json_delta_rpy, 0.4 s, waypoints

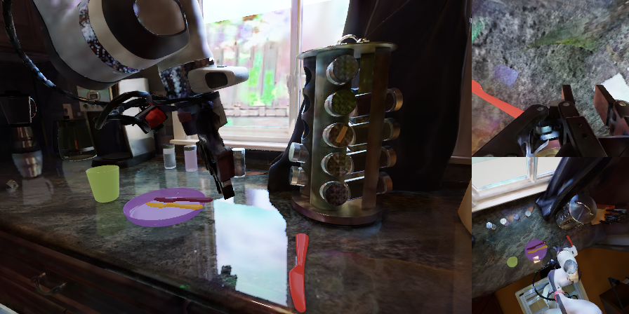R 342 -191 92, 16 -18 -97, 69 73 -2, 23. Camera -36 -393 252, 88 41 -23, 42 -91 -3

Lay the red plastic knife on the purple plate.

{"arm": {"position": {"x": -15.2, "y": -87.1, "z": -8.0}, "rotation": {"roll": 3.4, "pitch": 3.3, "yaw": 31.3}}}
